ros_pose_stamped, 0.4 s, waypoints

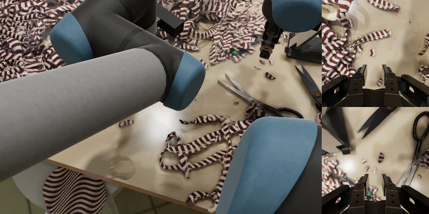R 788 -53 82, 0 0 -100, -99 11 0, 24. L 612 189 80, -1 0 -100, -45 -89 0, 28. Camera 163 -2 768, 50 16 -85, 31 -95 0
right_pose: {position: {x: 0.7879, y: -0.0528, z: 0.0816}, orientation: {x: -0.668, y: 0.745, z: -0.001, w: 0.000}}
right_gripper: {position: 0.0241}
left_pose: {position: {x: 0.6115, y: 0.1885, z: 0.0804}, orientation: {x: 0.973, y: -0.233, z: -0.003, w: 0.000}}
left_gripper: {position: 0.0278}

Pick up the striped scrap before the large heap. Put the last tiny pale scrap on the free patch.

right_pose: {position: {x: 0.7574, y: -0.0403, z: 0.0822}, orientation: {x: -0.802, y: 0.597, z: -0.001, w: 0.000}}
right_gripper: {position: 0.0242}
left_pose: {position: {x: 0.6134, y: 0.1891, z: 0.0794}, orientation: {x: 0.973, y: -0.231, z: -0.002, w: 0.000}}
left_gripper: {position: 0.0279}
